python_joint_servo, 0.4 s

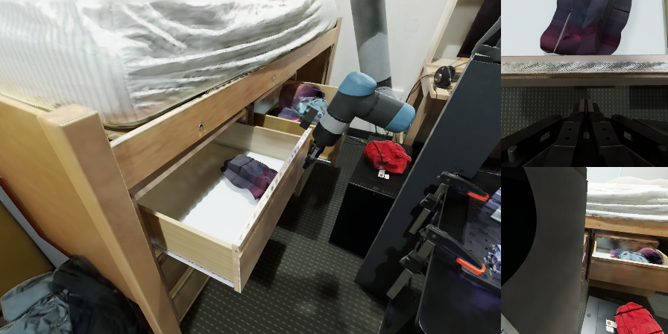R joints -156 -10 123 -220 -94 12, 349 284 -474, 30 6 -95, 21 -98 0, 2. Camera 105 899 -18, 49 -63 -60, -78 -62 2
arm.servo_j([-2.721, -0.176, 2.148, -3.846, -1.634, 0.204])
arm.gripper.move(0.002)

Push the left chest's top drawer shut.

arm.servo_j([-2.732, -0.082, 2.040, -3.844, -1.631, 0.193])
arm.gripper.move(0.000)
